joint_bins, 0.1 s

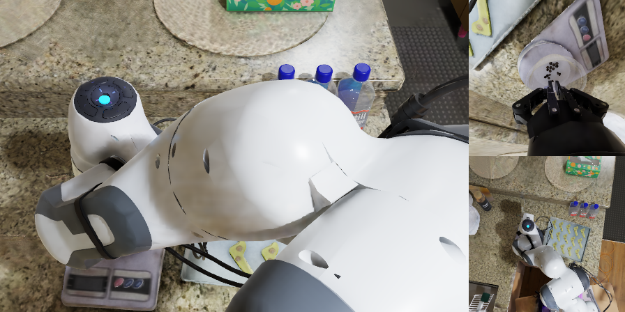R joints 10 16 8 -127 1 157 -8, 585 199 56, 23 11 -97, -43 90 0, 13. Camera 90 180 812, 55 -24 -80, -37 -93 2

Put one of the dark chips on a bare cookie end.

128 128 128 128 128 128 128 37
